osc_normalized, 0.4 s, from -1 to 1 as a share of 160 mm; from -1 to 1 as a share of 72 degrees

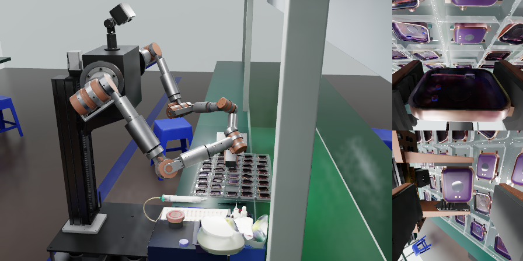R 506 -78 125, 1 71 -70, 0 -70 -71, 51. L 504 -41 84, 0 -71 -71, 100 0 0, 46. Camera 517 -1776 874, -10 93 -34, 99 10 0

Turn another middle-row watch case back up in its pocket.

[0.015, 0.165, -0.126, 0.002, 0.000, -0.001, -0.28, 0.000, 0.000, 0.000, 0.000, 0.000, 0.000, 0.05]
